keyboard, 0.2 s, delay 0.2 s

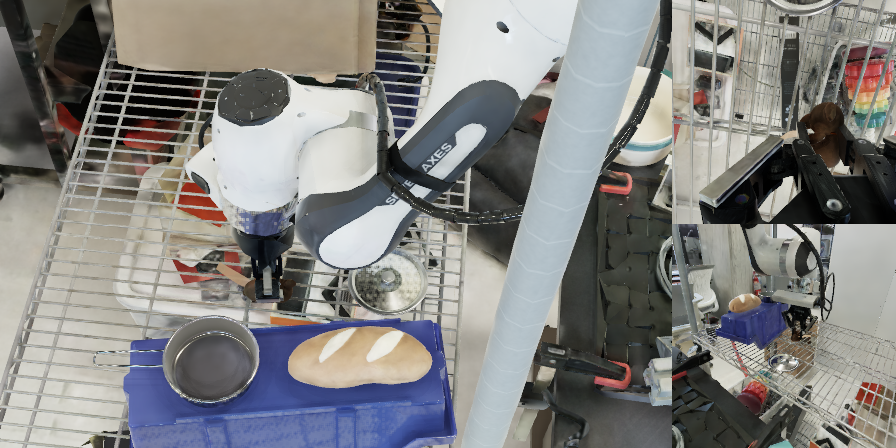R -78 1094 632, -1 100 0, 6 0 -100, 29. Camera 1130, 0 84 55, 100 0 0

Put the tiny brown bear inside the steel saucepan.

> a8 r46 s23 e1 x29
